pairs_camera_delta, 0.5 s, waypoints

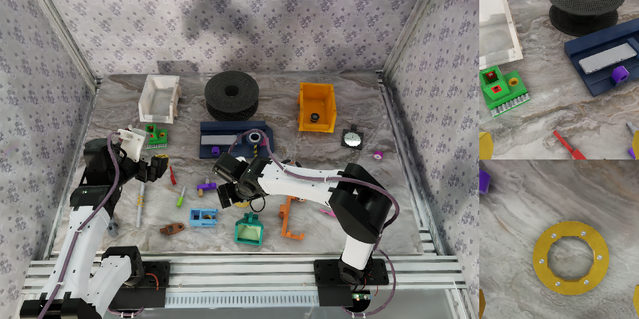R 5 105 958, -12 26 96, 94 -28 20, 88. L -250 -19 878, 34 -42 84, 92 33 -20, 80. Camera 947, -1 -49 -87

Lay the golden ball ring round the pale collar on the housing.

R: position x=+8 y=+4 z=+0 rotation rx=-1.3 ry=+4.0 rz=+0.2 grip=-1 | L: position x=+0 y=+0 z=+0 grip=-1
